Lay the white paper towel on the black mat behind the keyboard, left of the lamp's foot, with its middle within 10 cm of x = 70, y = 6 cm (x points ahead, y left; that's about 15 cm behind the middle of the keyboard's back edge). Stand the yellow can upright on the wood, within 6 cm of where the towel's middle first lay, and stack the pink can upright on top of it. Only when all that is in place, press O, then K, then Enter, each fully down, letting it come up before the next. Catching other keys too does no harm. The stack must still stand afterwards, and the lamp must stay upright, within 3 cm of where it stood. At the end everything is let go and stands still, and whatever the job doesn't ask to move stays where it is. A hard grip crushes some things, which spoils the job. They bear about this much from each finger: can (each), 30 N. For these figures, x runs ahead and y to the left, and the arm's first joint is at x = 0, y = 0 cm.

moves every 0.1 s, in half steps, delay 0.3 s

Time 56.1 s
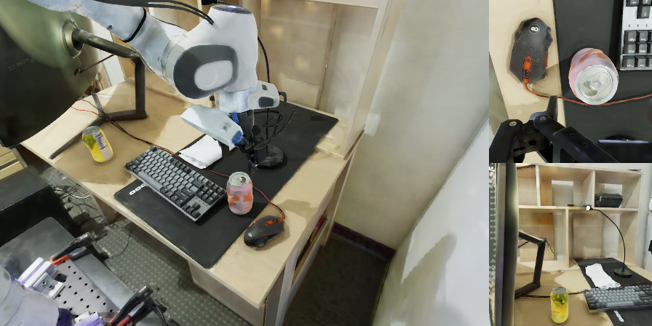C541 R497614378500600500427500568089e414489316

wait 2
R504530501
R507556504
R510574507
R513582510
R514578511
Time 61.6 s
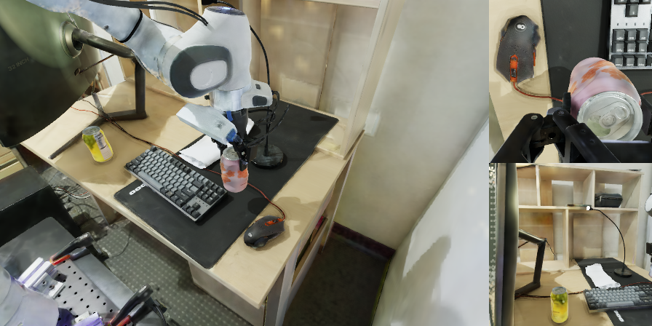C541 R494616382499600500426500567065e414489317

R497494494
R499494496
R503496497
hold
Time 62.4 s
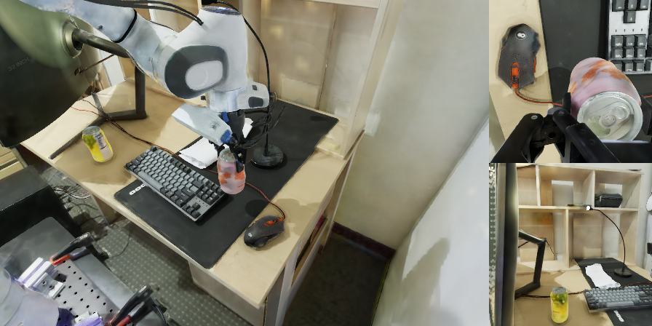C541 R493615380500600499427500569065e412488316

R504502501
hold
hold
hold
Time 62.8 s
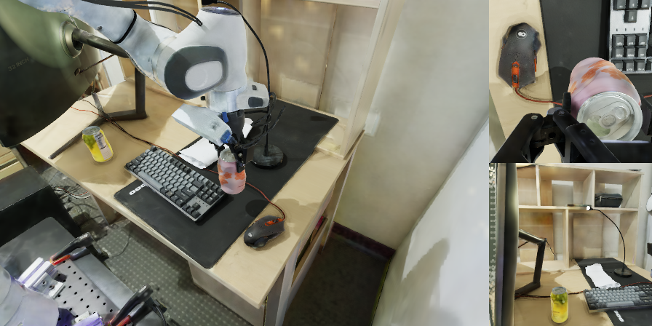C541 R493615380500600500427500569064e412488316

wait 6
R476496515500496500500
R450488527
R425482538500492500500
R409474539500492500500
R399468538500492500500
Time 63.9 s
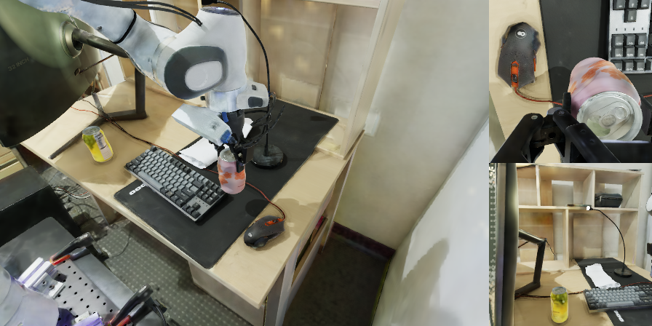C541 R491615382500600500427500568064e411488316

R424470519
R422468515
R419468512499496501500
R408466518499494501500
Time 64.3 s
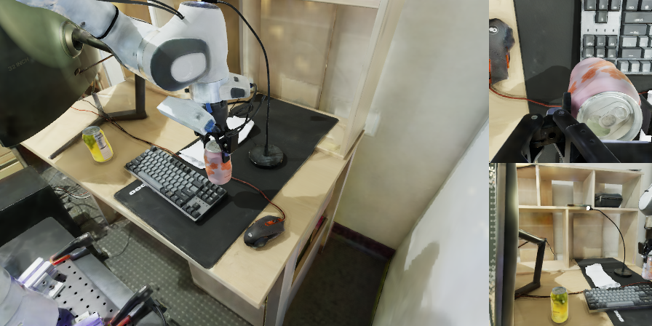C541 R480614390500600500424500565064e408487316

R421470511
R417470512
R414468515497496503500
R404468519497494503500
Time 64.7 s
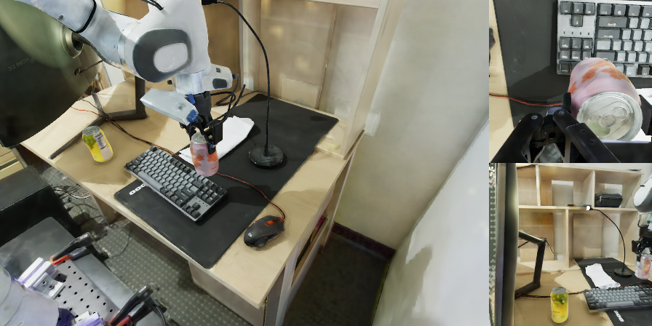C541 R471611395501600501422500562064e404486314

R422472512
R418472514
R415472514497496503500
R405470518497496503500
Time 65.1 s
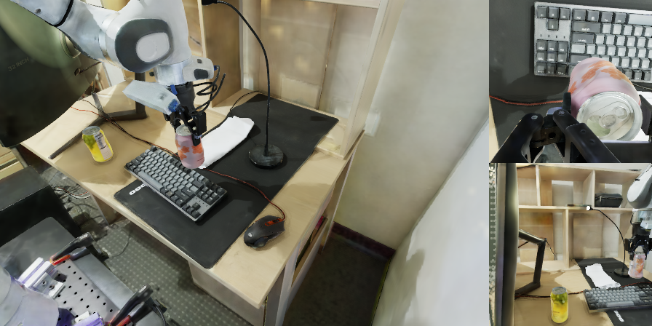C541 R461608400501600501420500560064e400485313

R421474511
R419474512497496503500
R415474514499496504500
R407472519499496504500
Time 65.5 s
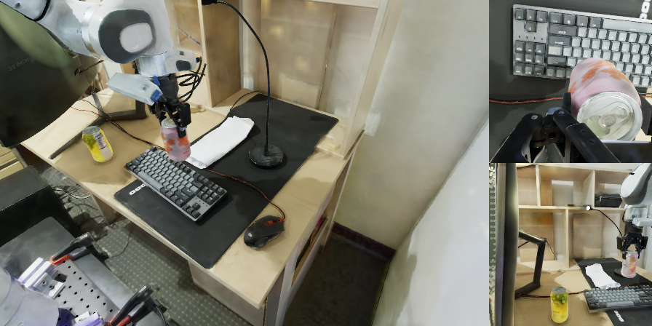C541 R450606405501600501418501557064e397485312

R422476512
R419476515499496504500
R415476519499496504500
R405474524497496506500
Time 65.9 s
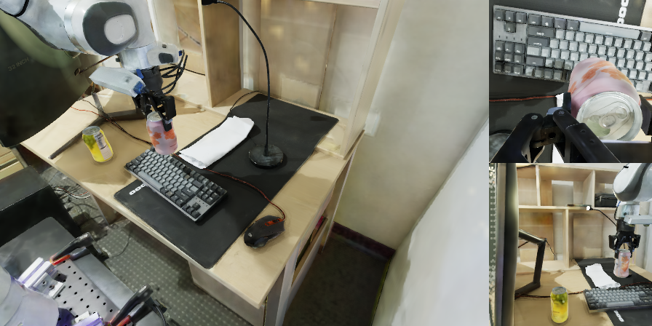C541 R440604410502600501416501555064e394484311

R421476517497498506500
R419476521497498506500
R418476522497496506500
R408476529497496506500
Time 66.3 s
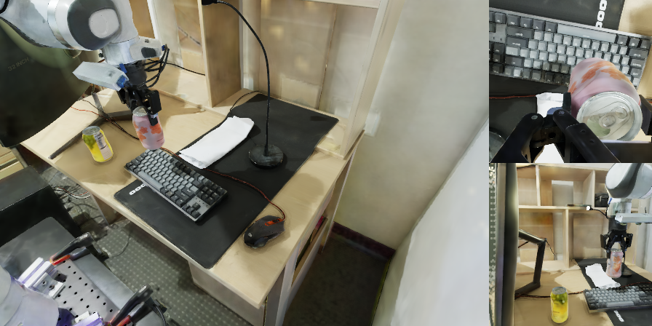C541 R430602414502600501415502552064e393484311

R424480522497498506500
R421482525497496506500
R418486528496496507500
R409486534496496507500
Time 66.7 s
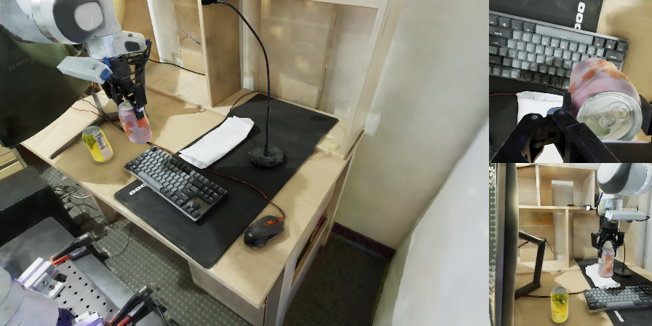C541 R419600419503600502413502549064e391484311

R425490527494498506500
R422494529494496506500
R425494529494496506500
R428496529494496506500
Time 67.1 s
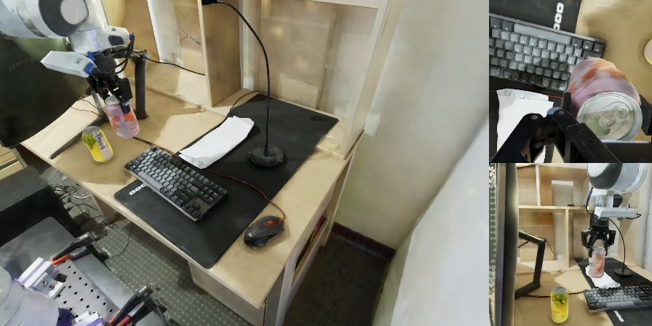C541 R409599423502600502412501547064e390485313

R433496527493496504500
R453496518494498503500
R462496515493498501500
R467496513493498501500
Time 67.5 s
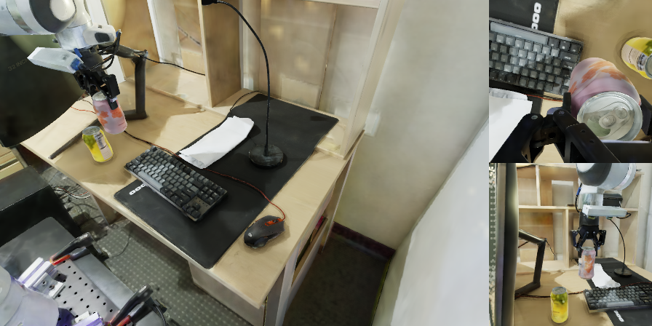C541 R399598428501600502411500545064e390485315

R467496510493498501500
R469496508493498501500
R472496506
R475496506
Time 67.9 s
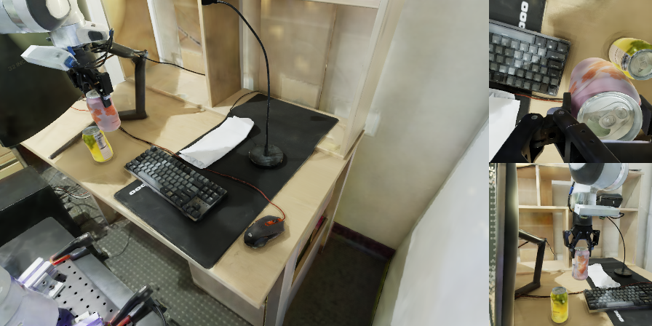C541 R394598430500600502410499543064e390486318

R475496506
R475496506
R479498501
R484498499
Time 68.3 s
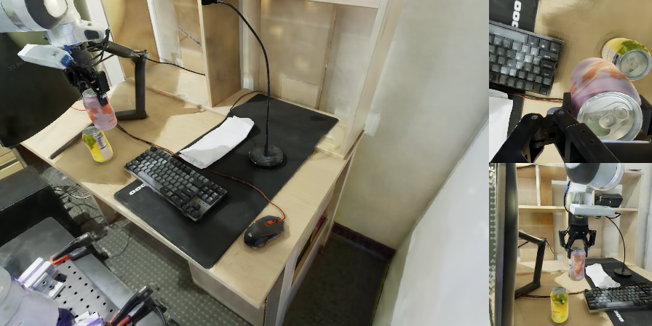C541 R391598432500600502410499543064e391486319

R490498496
R492496494
R492496494
R493496496
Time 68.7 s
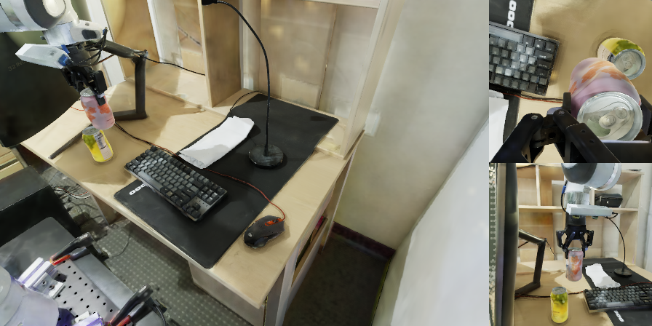C541 R390598433500600502410499543064e391486320

R496498499
hold
hold
hold
